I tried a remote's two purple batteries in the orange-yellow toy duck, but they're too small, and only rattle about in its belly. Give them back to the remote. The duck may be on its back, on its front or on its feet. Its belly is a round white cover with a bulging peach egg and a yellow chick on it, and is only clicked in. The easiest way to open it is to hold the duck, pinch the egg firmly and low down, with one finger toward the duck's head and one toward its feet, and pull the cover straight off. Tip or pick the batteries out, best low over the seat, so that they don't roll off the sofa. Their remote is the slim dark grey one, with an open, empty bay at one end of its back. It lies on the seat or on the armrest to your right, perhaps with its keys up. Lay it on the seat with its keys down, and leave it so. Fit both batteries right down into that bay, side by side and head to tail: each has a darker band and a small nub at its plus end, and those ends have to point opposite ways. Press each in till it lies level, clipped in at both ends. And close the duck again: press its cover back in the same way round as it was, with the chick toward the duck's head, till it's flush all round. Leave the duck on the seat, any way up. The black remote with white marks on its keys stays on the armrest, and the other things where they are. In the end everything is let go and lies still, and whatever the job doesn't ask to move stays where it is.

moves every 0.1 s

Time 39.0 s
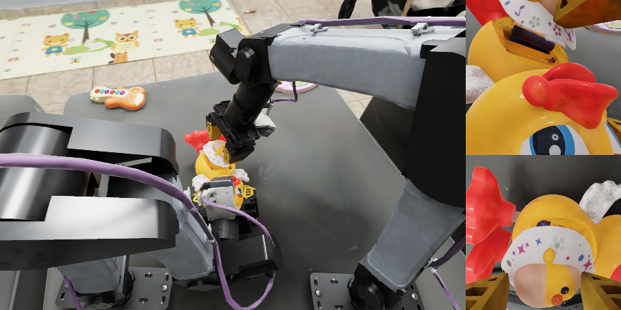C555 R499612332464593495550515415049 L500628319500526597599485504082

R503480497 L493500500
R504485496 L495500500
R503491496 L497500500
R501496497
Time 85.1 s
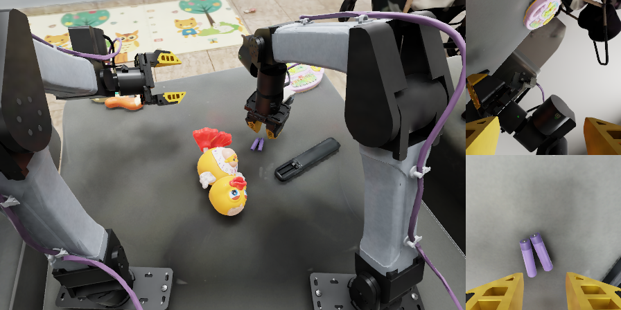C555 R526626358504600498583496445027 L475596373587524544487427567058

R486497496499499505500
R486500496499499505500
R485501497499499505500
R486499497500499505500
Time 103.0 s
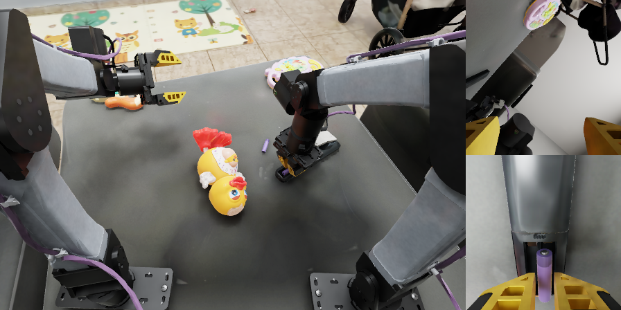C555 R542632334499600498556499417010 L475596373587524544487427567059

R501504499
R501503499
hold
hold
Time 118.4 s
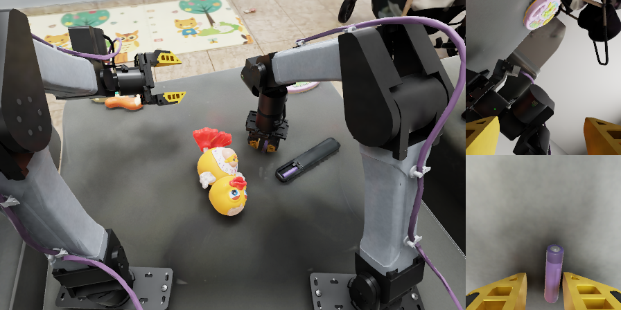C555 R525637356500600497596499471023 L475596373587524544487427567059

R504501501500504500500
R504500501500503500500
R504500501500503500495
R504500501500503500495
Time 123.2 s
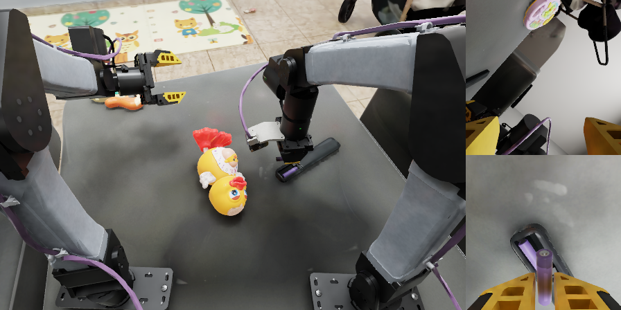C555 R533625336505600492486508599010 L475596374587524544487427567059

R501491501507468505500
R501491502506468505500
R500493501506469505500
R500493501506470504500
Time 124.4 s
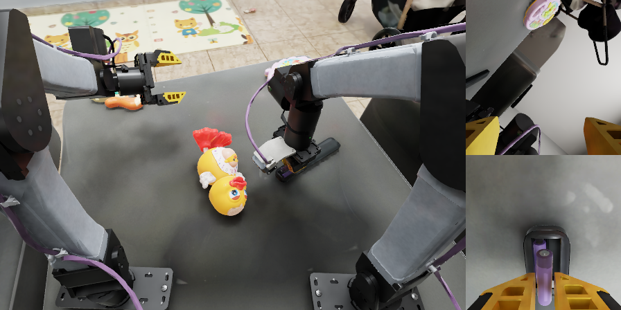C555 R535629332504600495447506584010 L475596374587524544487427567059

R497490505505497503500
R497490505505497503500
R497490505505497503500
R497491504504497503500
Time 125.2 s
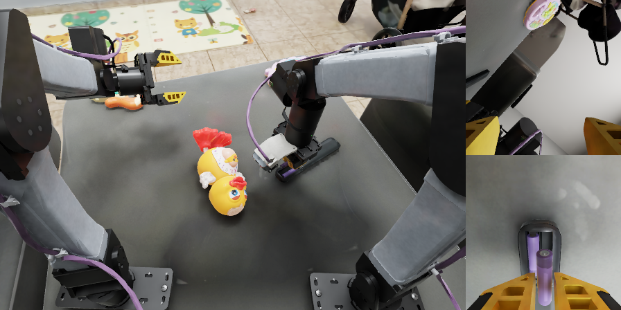C555 R535627334502600499444502583010 L475596374587524544487427567059

hold
R501505501
R502509502
R502509502
R500510502
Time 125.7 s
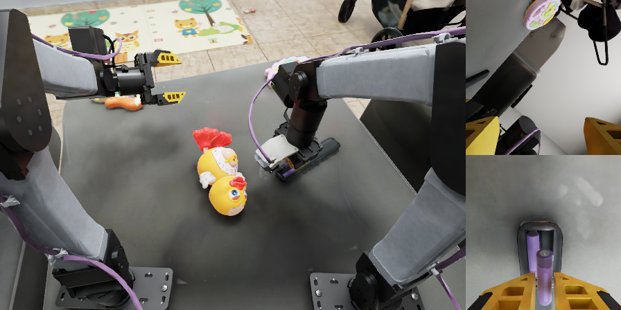C555 R535628334502600500444501583010 L475596374587524544487427567059

R499511501
R499510500
R500511499
R500512499
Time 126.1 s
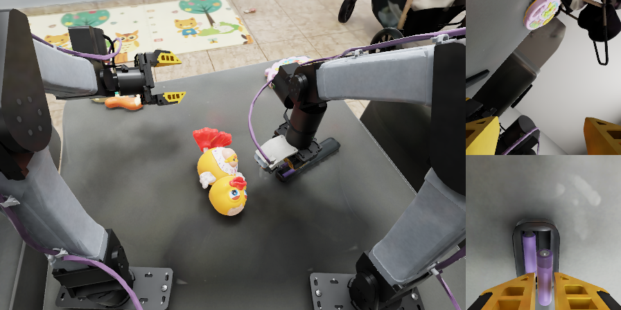C555 R535629335502600502444499583010 L475596374587524544487427567059

R500514499
R500514499
R500514499
R500515498497500499500
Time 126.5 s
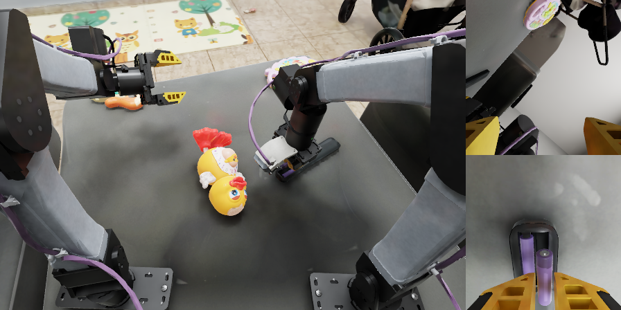C555 R535630335501600503444498583010 L475596374587524544487427567059

R500514497497500499500
R500513497496500499500
R500512497496500499500
R500511498496500499500
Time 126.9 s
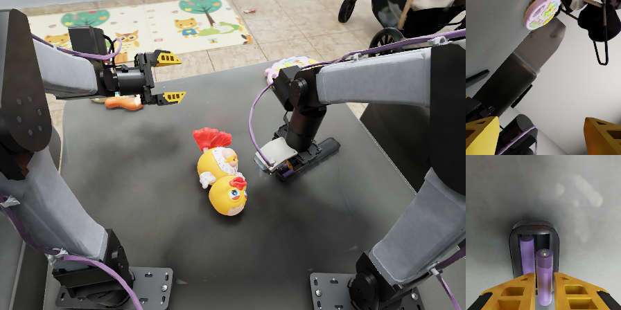C555 R535631335501600503444498583010 L475596374587524544487427567059

R500511498496500499500
R500509498497500499500
R499504499
hold
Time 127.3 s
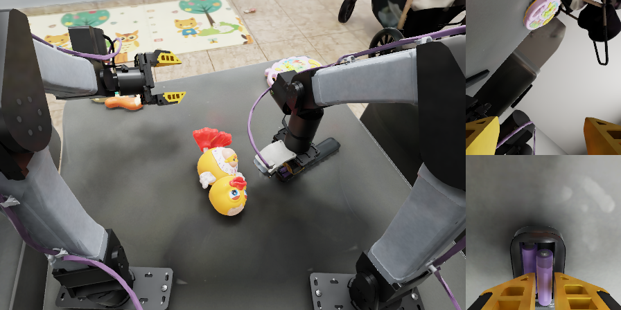C555 R535633334502600500444501583010 L475596374587524544487427567059

hold
hold
R498500499
R497500499
R498500499
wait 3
R498500499
R497500498
R497500498
R497500498
R498500498
R498500498
R499500498
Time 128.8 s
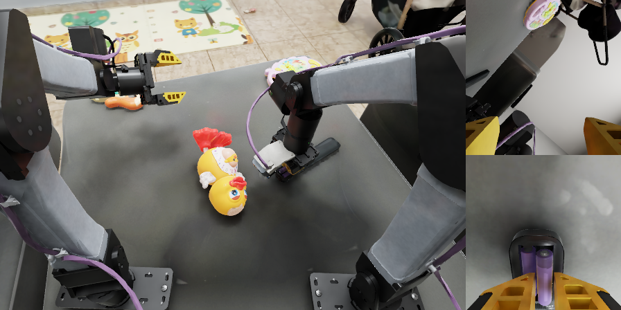C555 R535633334502600500444501583010 L475596374587524544487427567059

hold
hold
hold
R500500499500500500514
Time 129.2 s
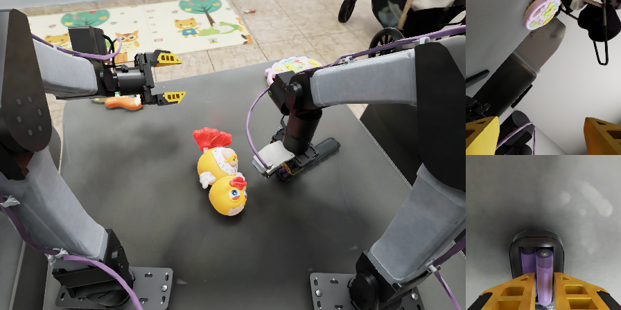C555 R535633334502600500444501583011 L475596374587524544487427567059

R500500499500500500509
R500500499500500500505
R502500497
R502500497
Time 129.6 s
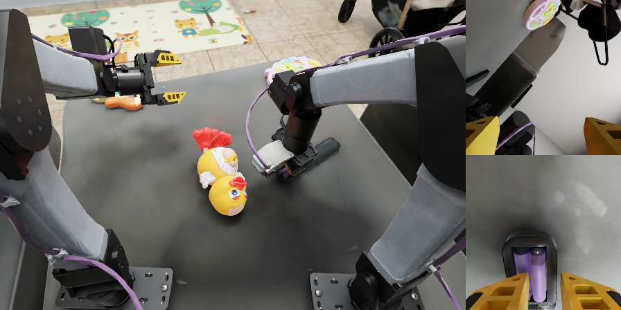C555 R534633335502600501444500583019 L475596374587524544487427567059

R502500497
R502497497
R502493497
R501492496
R501491495
R501491495
R501491496
R501491496
R501491497
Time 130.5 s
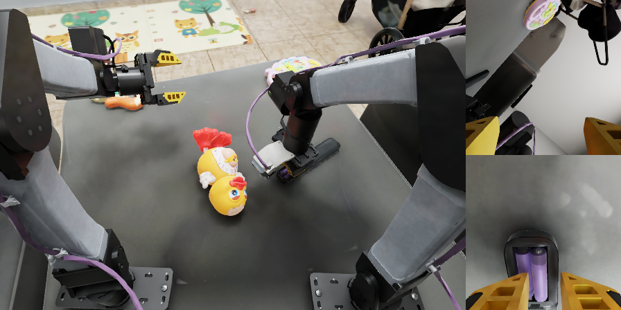C555 R535633333502600499444502583019 L475596374587524544487427567059

R500492499
R499493502
R498495504
R498496505
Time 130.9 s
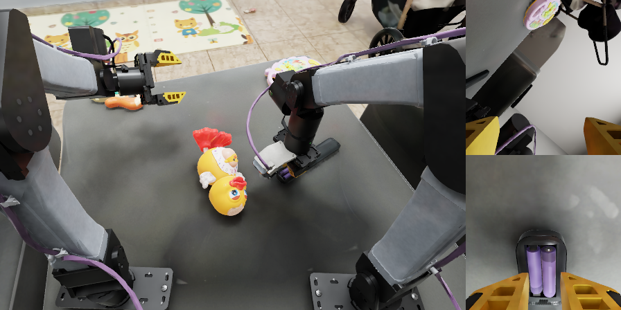C555 R535632332503600498444503583019 L475596374587524544487427567059

R498497506
R498498505
R499498505
R499499504
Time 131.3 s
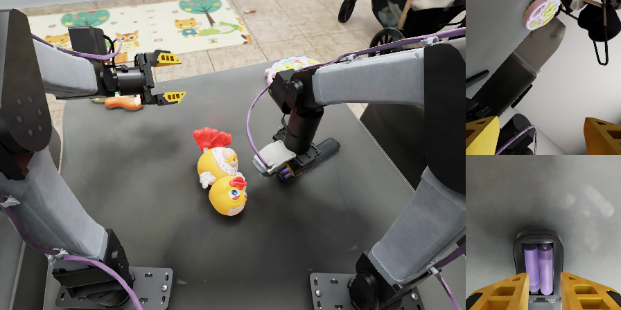C555 R535631333503600499444502583019 L475596374587524544487427567059

R499499503
R499500503
hold
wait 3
R500500501500500500495
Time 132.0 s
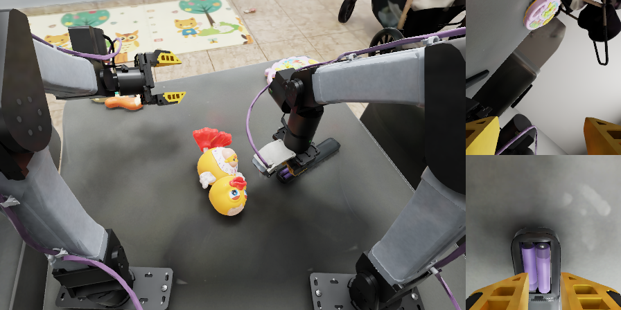C555 R535631333502600499444502583019 L475596374587524544487427567059

R500500501500500500495
R500500501500500500493
R500501500500500500494
R501501500500500500494
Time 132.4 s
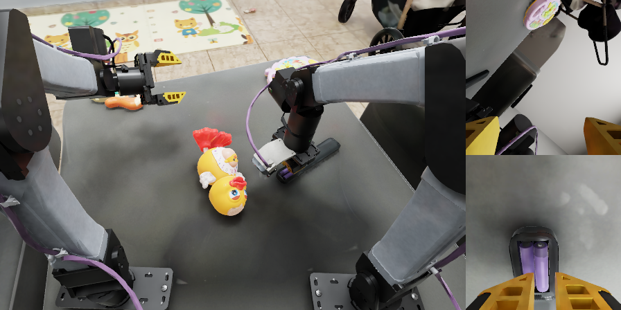C555 R534631333502600500444501583010 L475596374587524544487427567059

R500501500500500500495
R500501500500500500495
hold
hold
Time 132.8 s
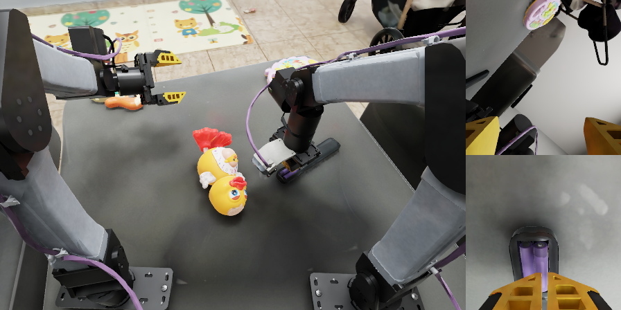C555 R534631333502600500444501583000 L475596374587524544487427567059

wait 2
R502502499
R503503497
R503503497
R503503496
R503503495
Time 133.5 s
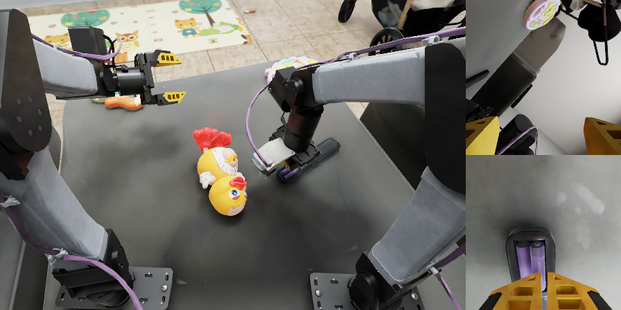C555 R534631334502600501444501583000 L475596374587524544487427567059

R503503495
R503502496
R502500498
hold
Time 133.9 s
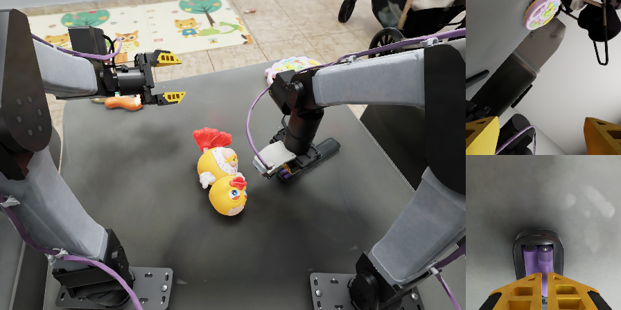C555 R535632333502600500444502583000 L475596374587524544487427567059

hold
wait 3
R500503500
R500506500
R500508500
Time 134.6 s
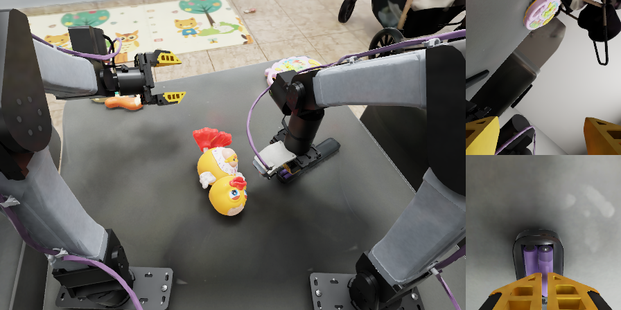C555 R535632333502600500444501583000 L475596374587524544487427567059

R500509500
R500512500
R500515500
R501517498498500499500
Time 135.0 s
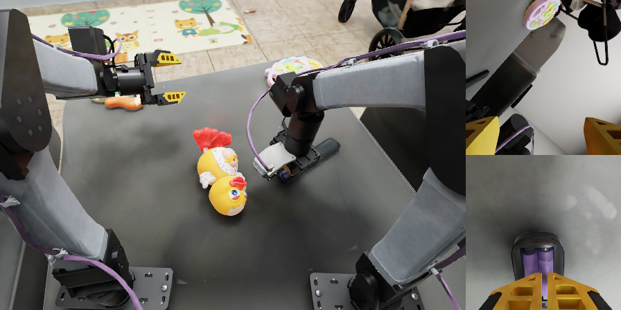C555 R535633333502600501444500583000 L475596374587524544487427567059

R502519495496500499500
R504523490493500497500
R506528484491500496500
R506529484490500496500
R507528484491500496500
R507528484490500496500
R503517492494500498500
R500505500498500499500
R500505500
R500506500
R500506500
R500506500
R500506500
R501506500
R501506500
R501506500
R500506500
R500506500
R500506500
R500506500
R500506500
R500487500498500499509
R500468500498500499509
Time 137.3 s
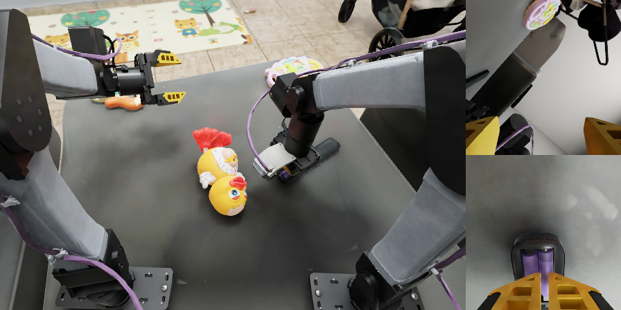C555 R535632333502600501444500583004 L475596374587524544487427567059

R500450500498500499539
R501437500499500500534
R503454495497500499518
R505476489494500498500
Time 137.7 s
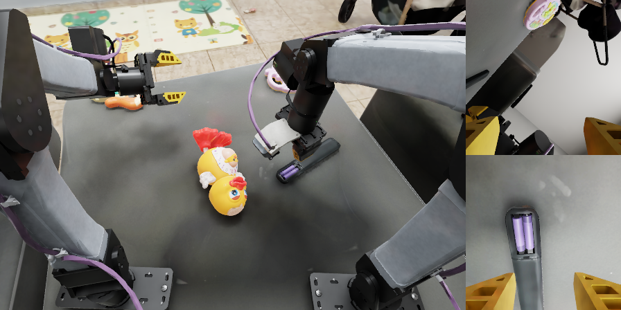C555 R533616336500600506444495583039 L475596374587524544487427567059

R505495485492500497500
R504499488493500497500
R502499493495500498500
R502499495496500499500
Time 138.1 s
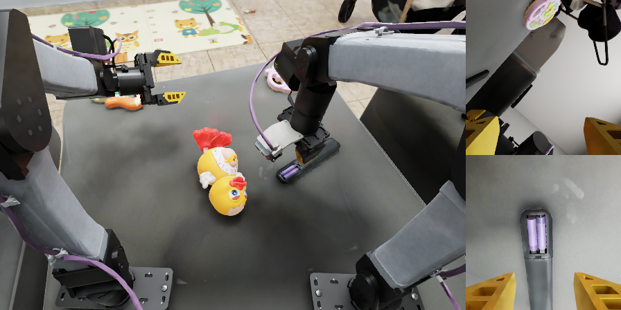C555 R535616333501600502444499583039 L475596374587524544487427567059

R501499497497500499500
hold
hold
R500502501
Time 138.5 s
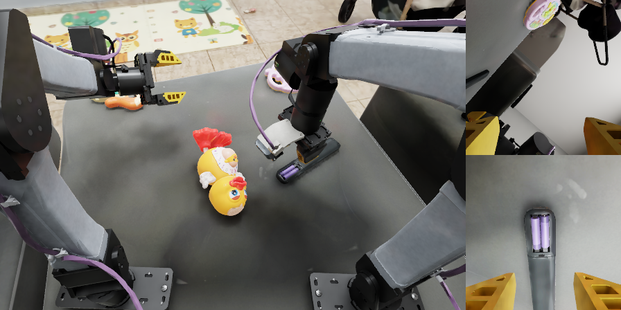C555 R535615333502600501444500583039 L475596374587524544487427567059

R500503500
R500503500
R500502500
hold
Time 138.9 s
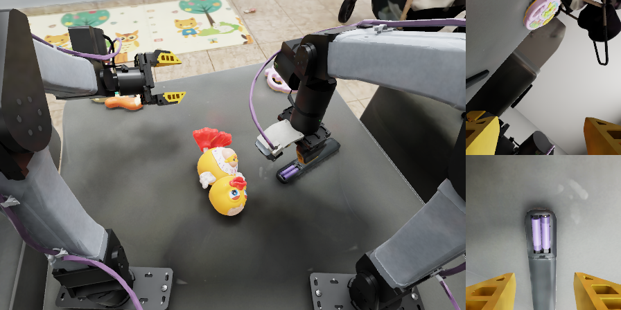C555 R535615333502600500444501583039 L475596374587524544487427567059

hold
hold
hold
hold
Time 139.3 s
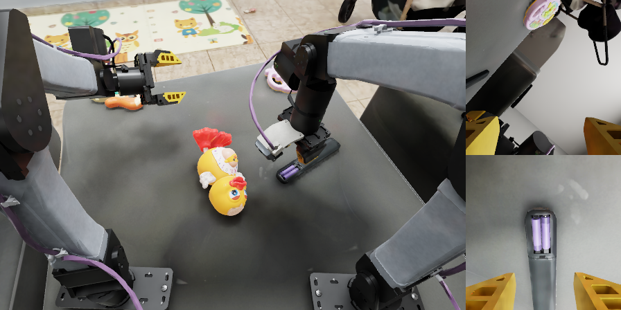C555 R535615333502600500444502583039 L475596374587524544487427567059

hold
hold
hold
hold
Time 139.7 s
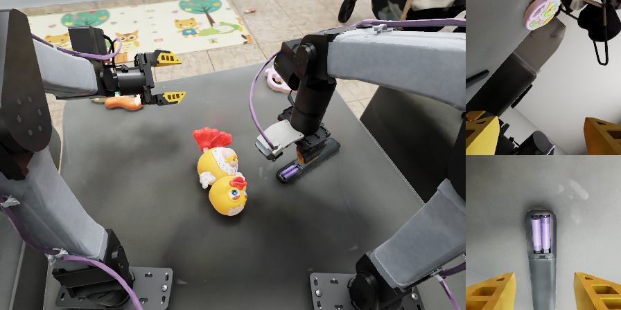C555 R535615333502600500444502583039 L475596374587524544487427567059

hold
hold
hold
hold
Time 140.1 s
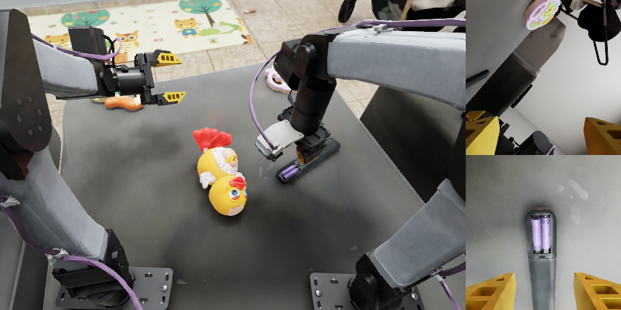C555 R535615333502600500444502583039 L475596374587524544487427567059

done
